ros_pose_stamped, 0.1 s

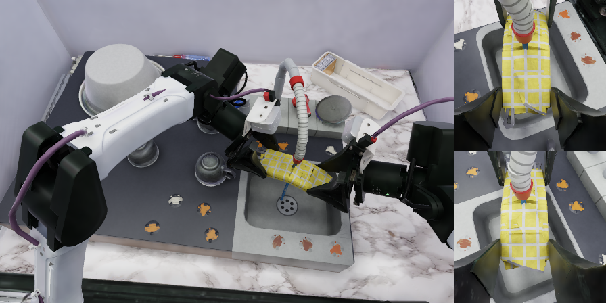R 260 -174 180, 40 83 -39, 90 -43 -1, 57. L 306 -78 174, -40 -82 -41, -90 43 1, 58. Camera 3 1 695, 52 1 -85, 1 -100 0
right_pose: {position: {x: 0.2602, y: -0.1740, z: 0.1805}, orientation: {x: -0.707, y: -0.442, z: -0.466, w: 0.295}}
right_gripper: {position: 0.0575}
left_pose: {position: {x: 0.3061, y: -0.0779, z: 0.1740}, orientation: {x: 0.452, y: -0.707, z: 0.286, w: 0.463}}
left_gripper: {position: 0.0576}

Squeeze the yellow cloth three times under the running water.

right_pose: {position: {x: 0.2543, y: -0.1877, z: 0.1674}, orientation: {x: -0.756, y: -0.462, z: -0.392, w: 0.247}}
right_gripper: {position: 0.0164}
left_pose: {position: {x: 0.3109, y: -0.0676, z: 0.1660}, orientation: {x: 0.475, y: -0.745, z: 0.244, w: 0.399}}
left_gripper: {position: 0.0169}
